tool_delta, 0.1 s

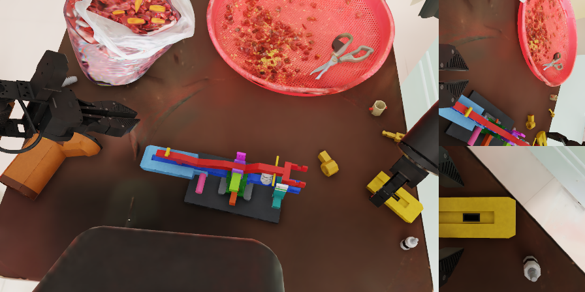R 385 802 293, 0 100 0, -74 0 -68, 86. L -181 641 383, 68 66 31, 42 0 -91, 13. Camera 819, 0 89 45, 100 0 0

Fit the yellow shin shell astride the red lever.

R500500500500500500460 L500500500500500500501
